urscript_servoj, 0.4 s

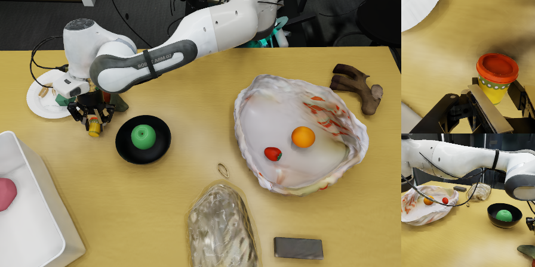R joints -166 -81 100 -96 101 113 -92, 559 -486 34, 32 -14 -94, -7 98 -17, 38. Camera 985 -129 818, -47 -1 -88, -3 100 0
servoj([-2.8949, -1.4095, 1.7385, -1.6718, 1.7559, 1.9669, -1.6059])
rq_move(141)

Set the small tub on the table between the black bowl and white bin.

servoj([-2.8717, -1.4170, 1.7485, -1.6653, 1.7619, 1.9944, -1.6245])
rq_move(255)
